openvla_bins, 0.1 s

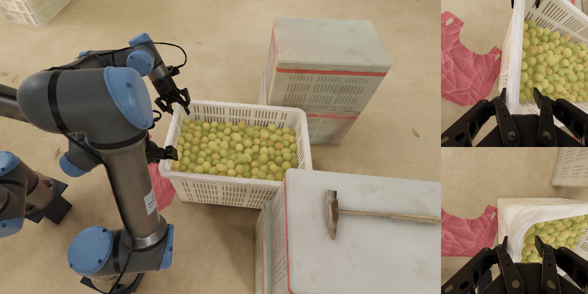R -157 -132 1065, 38 74 55, 92 -23 -33, 56. L -182 44 929, 37 24 90, 92 -23 -32, 56. Camera 1073, 0 -57 -82

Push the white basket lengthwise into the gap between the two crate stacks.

129 128 127 128 128 128 164 129 129 128 128 127 128 164
